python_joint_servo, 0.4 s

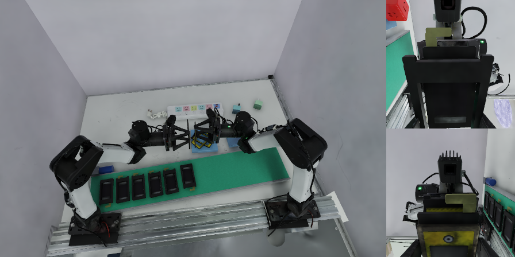R joints 34 110 47 64 -53 93, 297 -34 213, 5 100 3, -3 3 -100, 55. L joints -39 107 47 59 50 -91, 272 12 213, 2 -100 -2, 2 -2 100, 56. Camera -180 -6 967, 55 -1 -84, -6 -100 -3
right.servo_j([0.601, 1.913, 0.827, 1.122, -0.924, 1.624])
right.gripper.move(0.055)
left.servo_j([-0.681, 1.863, 0.826, 1.023, 0.867, -1.582])
left.gripper.move(0.056)

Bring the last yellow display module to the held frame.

right.servo_j([0.626, 1.912, 0.818, 1.113, -0.918, 1.617])
right.gripper.move(0.040)
left.servo_j([-0.702, 1.862, 0.824, 1.024, 0.866, -1.582])
left.gripper.move(0.041)
